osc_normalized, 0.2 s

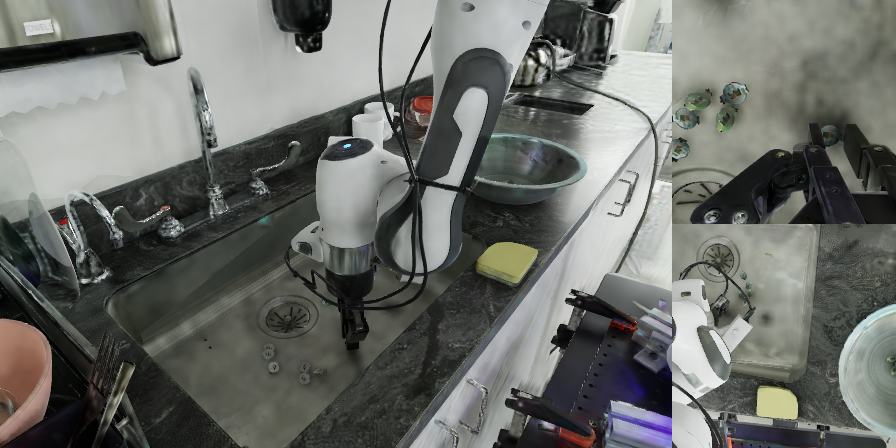R 491 150 24, 1 0 -100, -73 69 -1, 20. Camera 193 590 572, 50 -69 -52, -82 -57 -3

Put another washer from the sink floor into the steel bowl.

[-0.019, -0.098, 0.270, 0.008, 0.003, -0.026, 0.99]
